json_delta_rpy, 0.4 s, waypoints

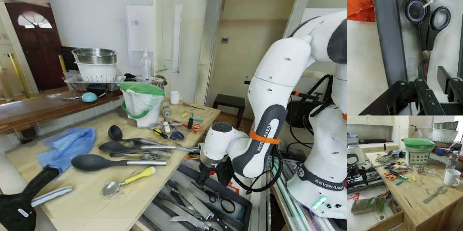R 441 64 -153, 9 -3 -100, 40 92 1, 25. Camera 473 542 440, 22 -87 -44, -96 -27 5

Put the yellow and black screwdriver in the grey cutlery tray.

{"arm": {"position": {"x": 0.5, "y": -7.3, "z": 136.8}, "rotation": {"roll": -1.3, "pitch": -2.3, "yaw": 0.3}, "grip": 0.28}}
